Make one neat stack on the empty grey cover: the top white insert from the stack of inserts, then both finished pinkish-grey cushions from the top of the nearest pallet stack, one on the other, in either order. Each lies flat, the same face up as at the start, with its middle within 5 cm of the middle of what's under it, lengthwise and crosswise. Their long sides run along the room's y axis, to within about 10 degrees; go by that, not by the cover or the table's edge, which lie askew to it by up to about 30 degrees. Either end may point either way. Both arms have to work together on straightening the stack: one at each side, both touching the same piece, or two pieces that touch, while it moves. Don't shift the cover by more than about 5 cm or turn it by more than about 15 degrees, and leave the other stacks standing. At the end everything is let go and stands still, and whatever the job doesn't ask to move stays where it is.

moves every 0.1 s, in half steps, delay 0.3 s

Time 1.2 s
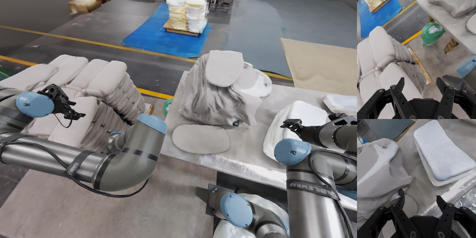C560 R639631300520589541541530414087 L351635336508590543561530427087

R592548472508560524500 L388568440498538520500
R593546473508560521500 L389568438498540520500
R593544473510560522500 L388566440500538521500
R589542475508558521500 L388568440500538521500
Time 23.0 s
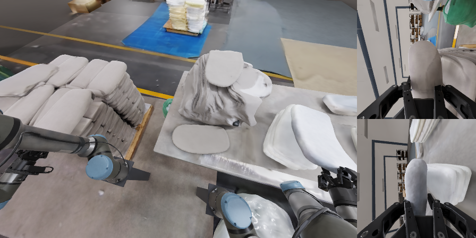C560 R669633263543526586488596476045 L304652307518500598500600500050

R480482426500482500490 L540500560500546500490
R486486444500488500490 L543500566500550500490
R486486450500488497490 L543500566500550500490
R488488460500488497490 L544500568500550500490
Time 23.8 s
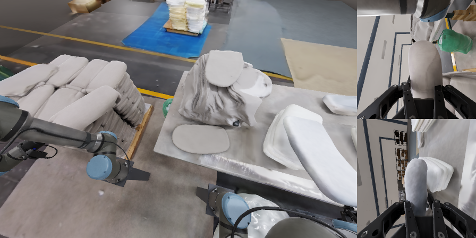C560 R662628237521527594494596473045 L319652331571500570500600500050

R476492470499470499490 L559500560501548499490
R462488482499450499490 L564502557499544499490
R449488492497434500490 L565502556500544500490
R425496518500422500490 L569504551500540500490
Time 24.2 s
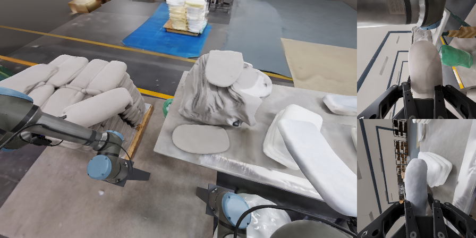C560 R658626232509528596498596472045 L328652341588500547500600500050

R407508535500422500490 L571502547500538500490
R384524558501432501490 L575504543500534500490
R376532566500442500490 L577504540499532499490
R373542577501452501490 L578504535500528500490
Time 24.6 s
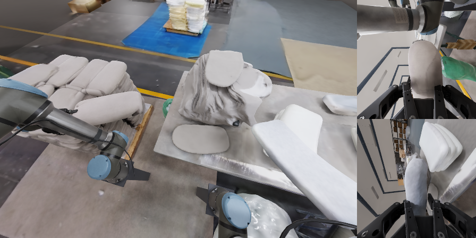C560 R646625234466528590510596473045 L341652351597500523500600500050

R378546579501454501490 L581504532500526500490
R386556586501462501490 L582504528500524500490
R393560590501466501490 L585504525500522500490
R403566596501474501490 L585504522500520500490
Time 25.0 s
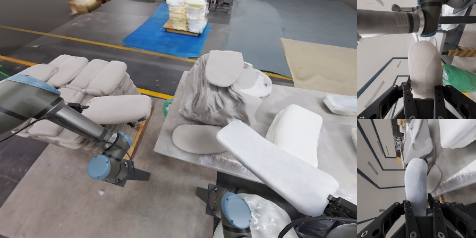C560 R623632248437528573518596479045 L355653358600500504500600500050

R408570597501476501490 L585504522500520500490
R412574598500480500490 L585506522500520500490
R414574600500482500490 L585506522500520500490
R415576601500482503490 L585504522500518500490
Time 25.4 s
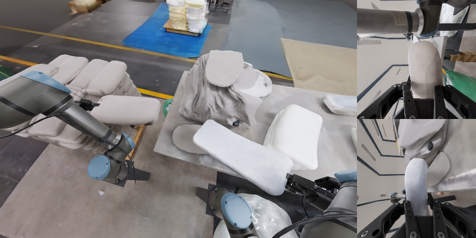C560 R602646267423527558521596484045 L373653363599500488500600500050

R414576600500482503490 L585504522500518500490
R426580592500484503490 L582504522500518500490
R434586586500488500490 L582506522500520500490
R454590569499494501490 L573506520500518500490
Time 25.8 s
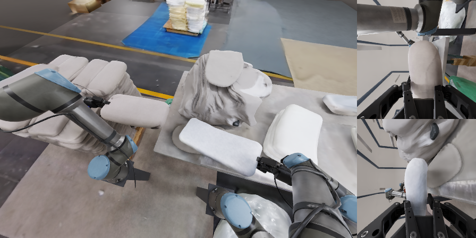C560 R587660286417526549523597487045 L389654367597500476500600500050

R466590556 L566504519500516500490
R488588532497500497490 L552504514500510500490
R499586516497500495490 L542504513500508500490
R507568501495500493490 L527504508500506500490
